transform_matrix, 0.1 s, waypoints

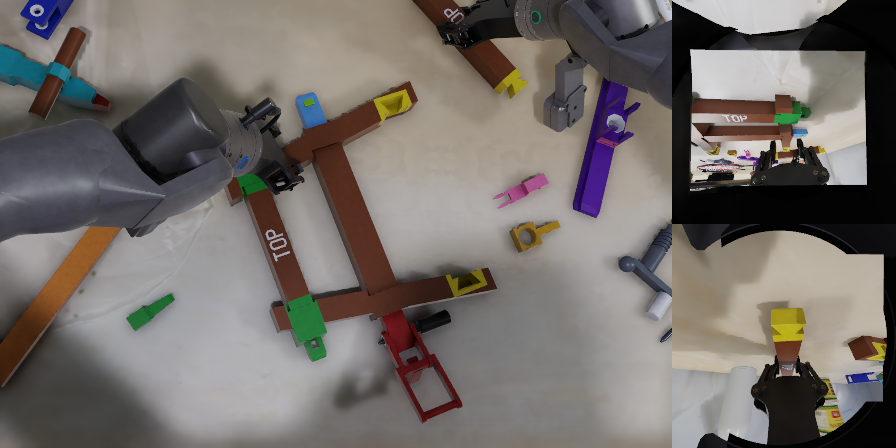R 644 -99 19, 36 34 -87, -68 73 0, 26. L 445 114 68, 28 -42 -87, 84 54 1, 40. Camera 178 198 848, 24 -18 -96, 1 -98 18
right matrix: -0.633 -0.683 0.365 0.644 -0.591 0.730 0.343 -0.099 -0.501 0.002 -0.866 0.019; gripper: 0.026
left matrix: -0.464 0.842 0.276 0.445 0.732 0.539 -0.416 0.114 -0.499 0.009 -0.867 0.068; gripper: 0.040

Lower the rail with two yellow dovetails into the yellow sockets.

right matrix: -0.630 -0.685 0.366 0.635 -0.594 0.729 0.341 -0.098 -0.500 -0.003 -0.866 0.053; gripper: 0.014
left matrix: -0.466 0.844 0.266 0.445 0.733 0.537 -0.417 0.114 -0.495 0.001 -0.869 0.068
